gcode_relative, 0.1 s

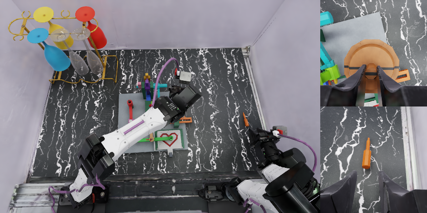R 257 -461 61, 97 5 -25, 6 -100 3, 34. L 377 -96 139, 69 -15 -70, -21 -98 1, 16. Camera 73 -3 839, 37 -2 -93, -2 -100 1

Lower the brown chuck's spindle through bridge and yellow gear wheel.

T1 G91 G1 X0.0 Y0.0 Z0.0 A0.0 B0.0 C0.0 S34.1
T2 G91 G1 X-0.4 Y0.2 Z-2.2 A0.0 B0.0 C0.0 S11.1
